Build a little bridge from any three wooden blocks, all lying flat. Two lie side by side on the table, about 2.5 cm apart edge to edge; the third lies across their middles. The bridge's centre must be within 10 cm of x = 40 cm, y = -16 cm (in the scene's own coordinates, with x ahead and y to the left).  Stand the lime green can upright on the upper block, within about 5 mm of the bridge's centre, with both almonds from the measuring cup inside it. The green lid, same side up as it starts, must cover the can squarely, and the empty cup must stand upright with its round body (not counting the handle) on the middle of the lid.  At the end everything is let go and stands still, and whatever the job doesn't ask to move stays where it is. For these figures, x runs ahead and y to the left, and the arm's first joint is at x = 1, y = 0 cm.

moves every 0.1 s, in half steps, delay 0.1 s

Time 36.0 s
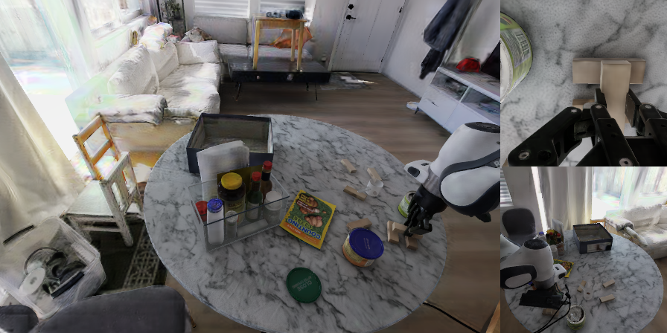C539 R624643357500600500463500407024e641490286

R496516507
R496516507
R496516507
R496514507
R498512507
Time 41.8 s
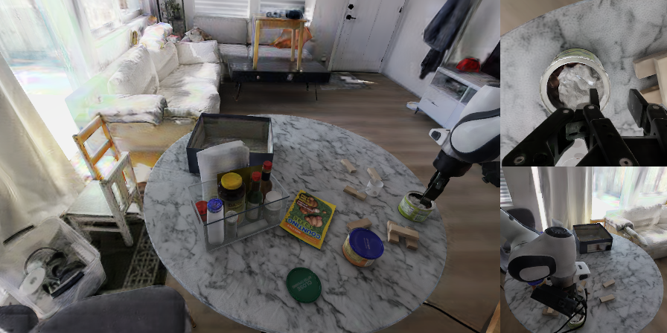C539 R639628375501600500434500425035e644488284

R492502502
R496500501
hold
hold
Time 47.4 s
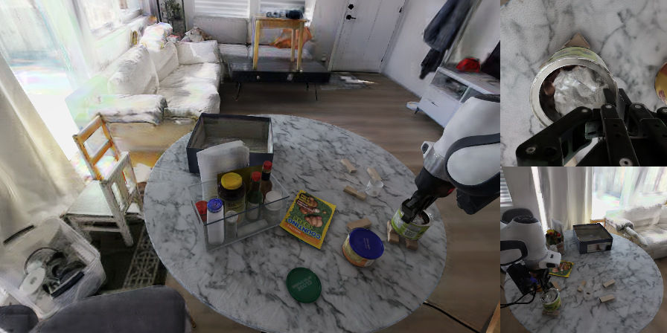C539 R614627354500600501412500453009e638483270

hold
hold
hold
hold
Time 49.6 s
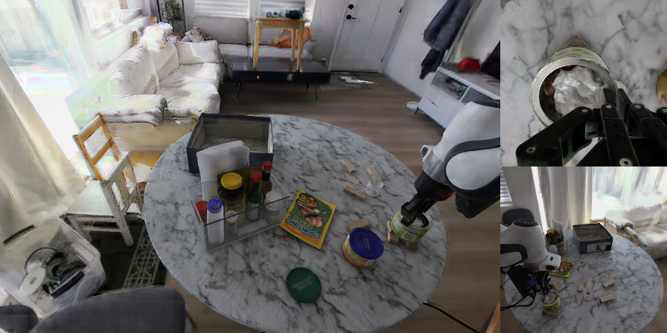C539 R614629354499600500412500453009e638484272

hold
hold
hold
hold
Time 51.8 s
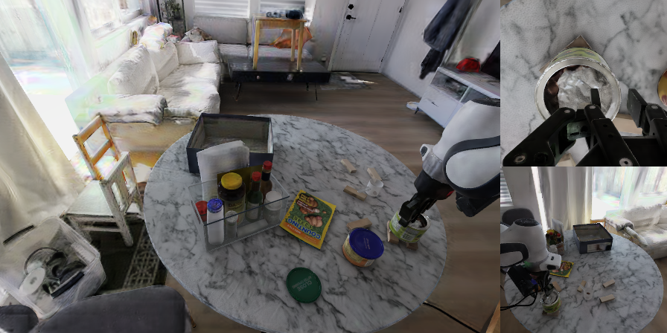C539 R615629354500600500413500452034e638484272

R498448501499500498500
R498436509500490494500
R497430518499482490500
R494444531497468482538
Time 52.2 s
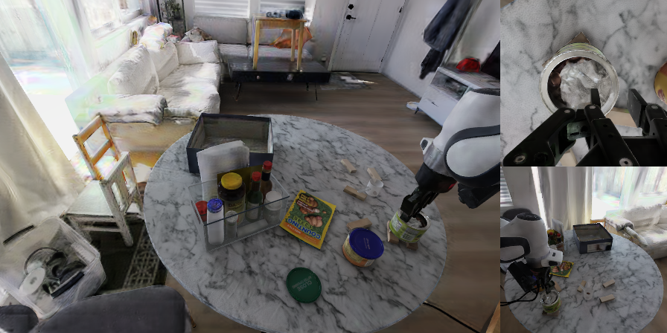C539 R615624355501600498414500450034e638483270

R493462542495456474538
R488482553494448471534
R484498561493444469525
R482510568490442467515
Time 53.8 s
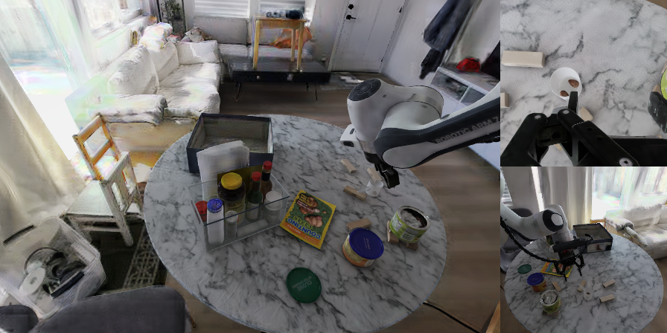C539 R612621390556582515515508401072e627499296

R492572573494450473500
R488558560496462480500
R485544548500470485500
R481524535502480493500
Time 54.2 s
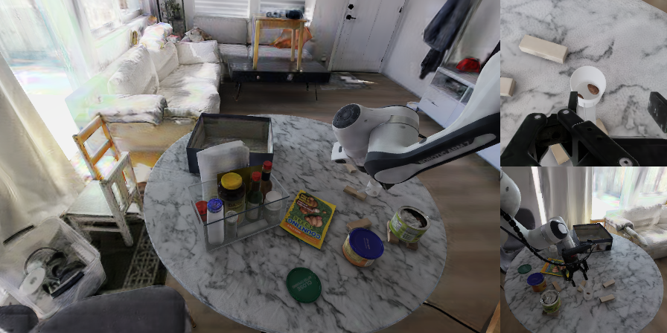C539 R614630398562575523536499407072e624506303

R478510525504486499500
R478504517504490501500
R479500514504492501500
R479502512504492501500
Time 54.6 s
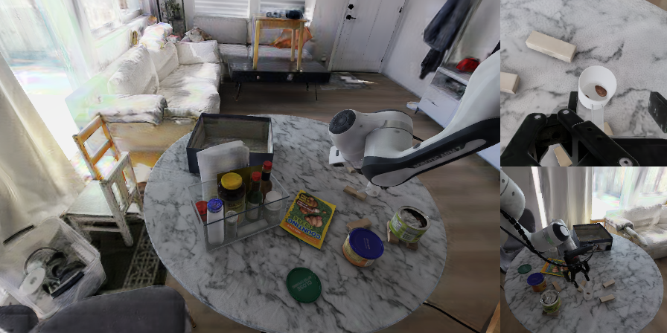C539 R614632400563573525540497408072e623509305

R480504510505492503500
R481506508505494503500
R488504503
R496504501
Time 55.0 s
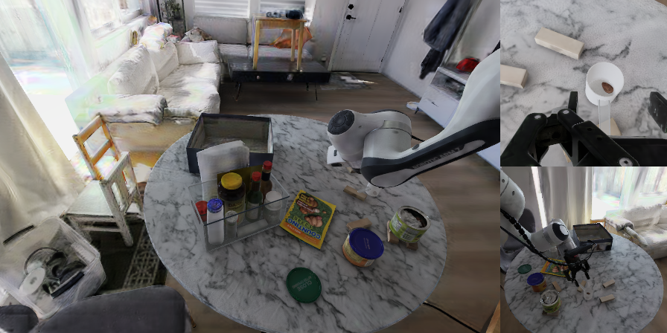C539 R612632402562573528543498410072e622509305

hold
hold
hold
hold
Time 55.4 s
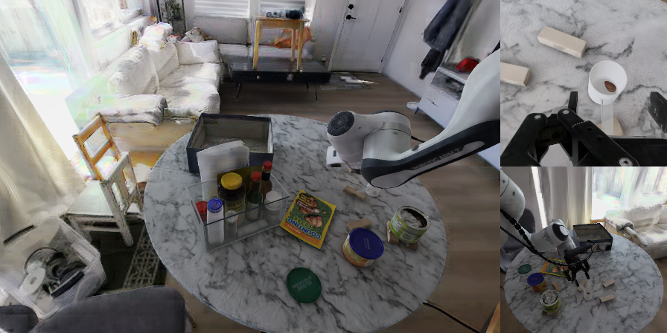C539 R611632402561573529543499410072e622509305

hold
hold
R504504499
R508510500
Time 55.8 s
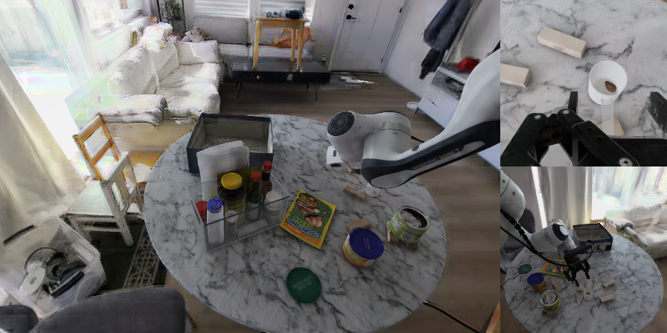C539 R611632402562573529543500410072e622509305

R518522503
R525534507
R537548514
R543558519
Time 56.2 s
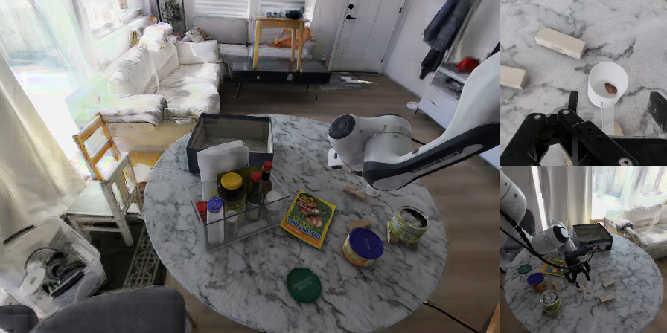C539 R614635403562573529543500410072e622511306

R541558519
R537552520
R525536520
R516524518
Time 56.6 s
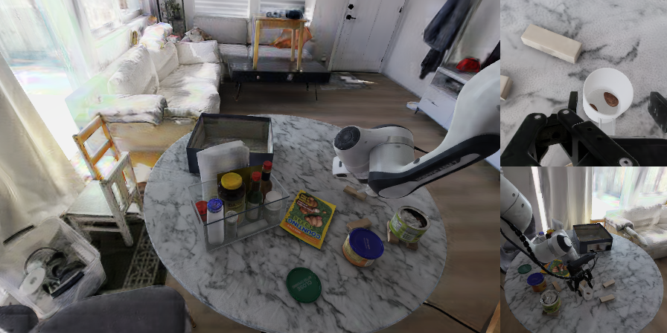C539 R620643404562573529543499410072e623514309

R505510517
R500504515
R500500513
R499500511
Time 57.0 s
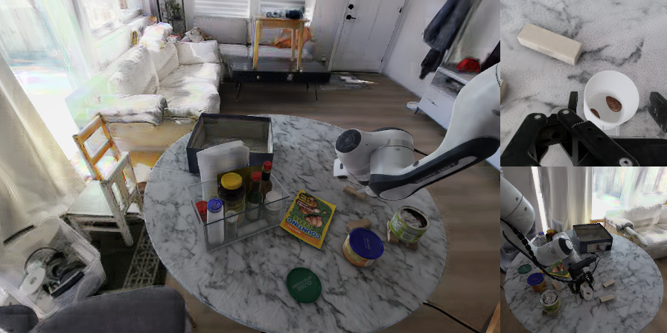C539 R621645405562573529543500410072e623516311

R501502510
R500502508
R502502506500500500460
R501502502500500500460
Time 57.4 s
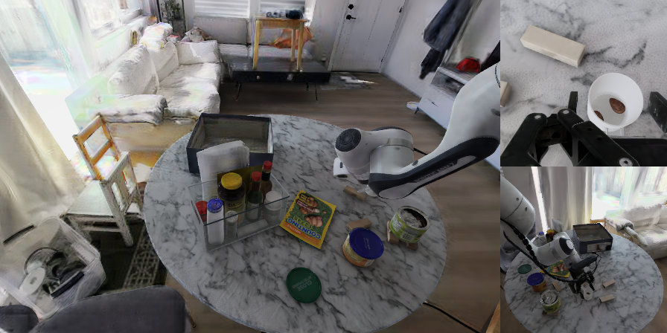C539 R621645406562573529543500410070e623516311

R498502501500500500460
R498500499498500501460
R498500499498500501460
R499500498498500501460
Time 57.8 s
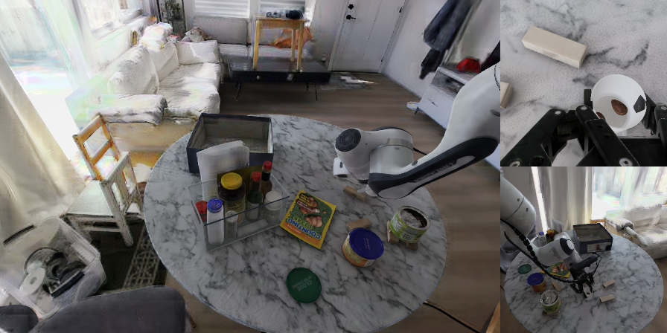C539 R621646406562573529543500410046e624517311

R499500498499500498460
R501500498499500498460
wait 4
R501488498
R501478498498500501490
R499454490495500506490
R499428482491500511490
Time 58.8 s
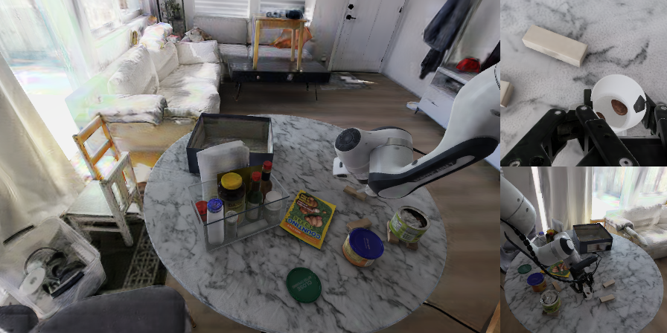C539 R621645407561573529543500410046e624516311

R498408457485500519490
R499398432479502527490
R497402403473502537490
R495414383471500544490
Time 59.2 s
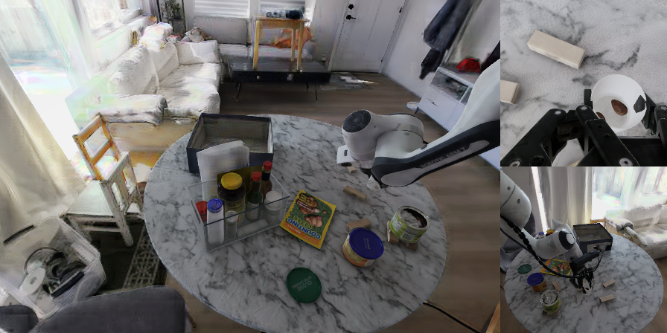C539 R619636404555580524543497410046e628509307

R494422373470500546490
R495428368470498546490
R494432371472498546490
R492436373472498548490
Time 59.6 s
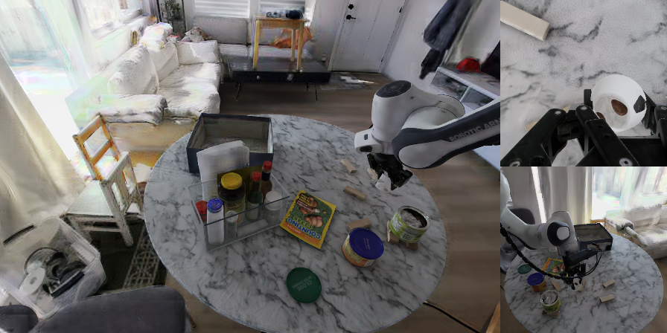C539 R617627389537593508543491410046e636497297

R492444379474500547490
R494452385474500547490
R496464395476500547490
R496474399476500545490
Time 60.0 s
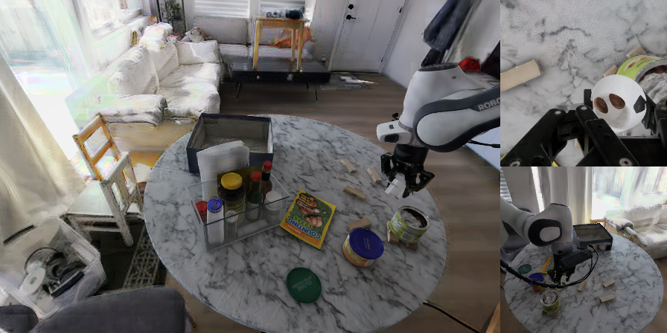C539 R615620374513599492546487412046e640490286

R496478401473502543490
R493480404473502543490
R494480414476502540490
R493480425480502537490
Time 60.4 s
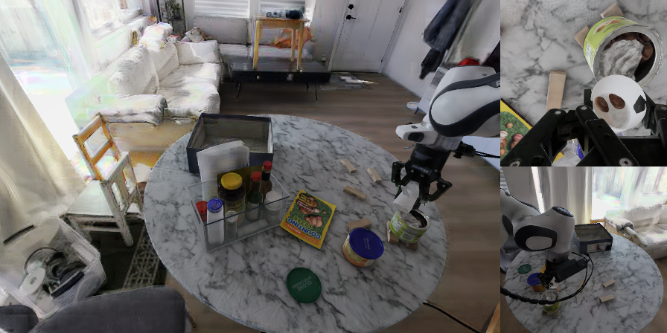C539 R614619361492597477549484414046e642487281

R495480441486502529490
R495480456492502521490
R496480472498502513490
R496482480500502508490
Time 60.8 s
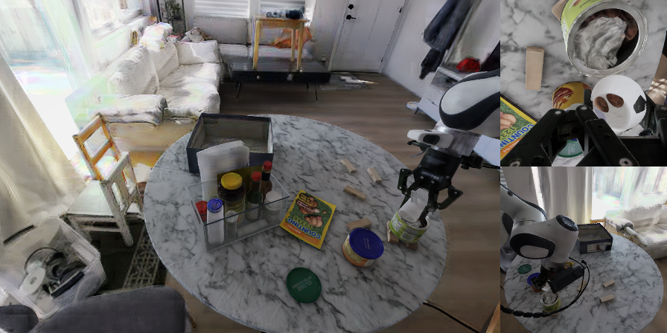C539 R613619353479592468551482416046e644486280

R496482487502502506490
R499482488502502506490
R499482488504502505490
R499482490504504505490
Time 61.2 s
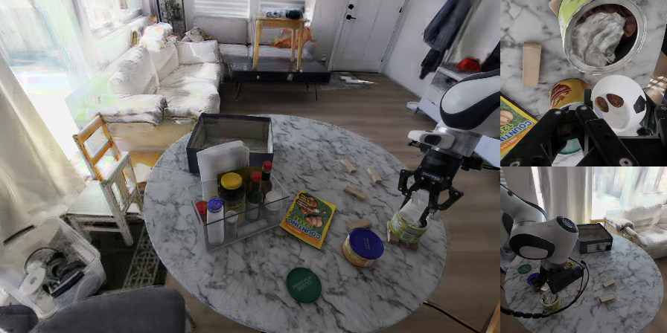C539 R613619352478592467552482417046e644486279

R502484491
R502488493
R503494495
hold
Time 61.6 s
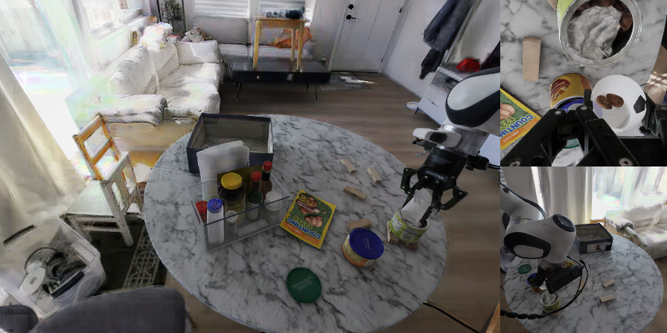C539 R613616351476592468551484416046e643485277

hold
R499504502
R499504504
R499504504
R499504504
R499504504
R499504504
R499504504
R499504504
R499504504
R499504504
R500502506
R500502506
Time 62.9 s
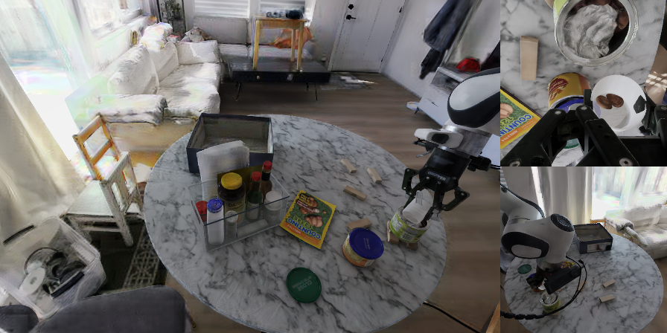C539 R613616351476592468551484415046e643485276

R499500504
R499500504
R499498504
hold
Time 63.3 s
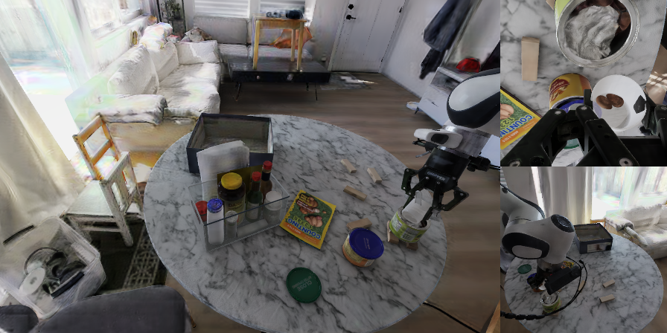C539 R613617351476592469551485415046e643485276

R501500502497500503490
R500500500495500506490
R502502499487500514490
R501502498481498522490
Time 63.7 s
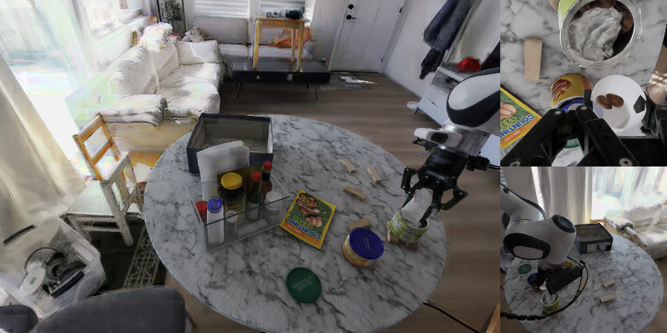C539 R613617352474591468551485415046e644485278

R504502499474498533490
R505504503470500540490
R506504507467500545490
R505506509465500546490
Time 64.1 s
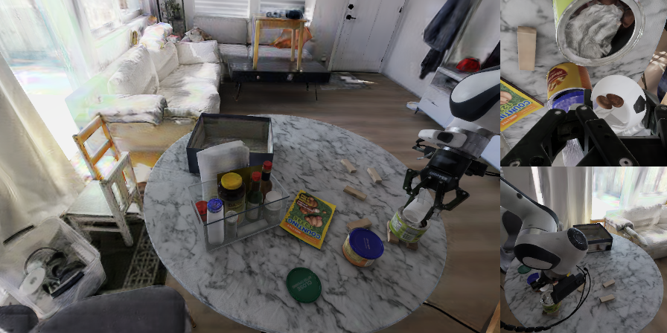C539 R614617351462583459554484417046e648489284

R503506510465498546490
R499504511465498546490
R498502509467498545490
R498498509471498542490
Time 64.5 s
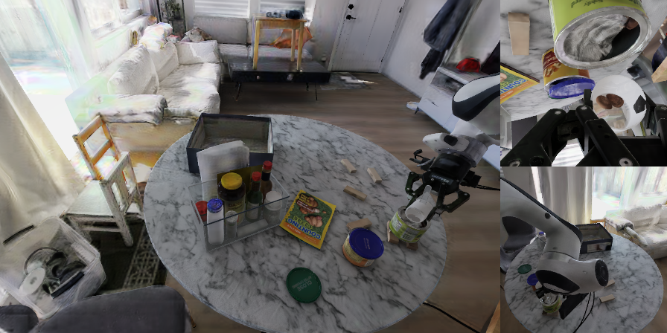C539 R616619352445565447557483420046e657497296

R498496509473498537490
R500492508476498532490
R500490506477498530490
R502488506477498528490
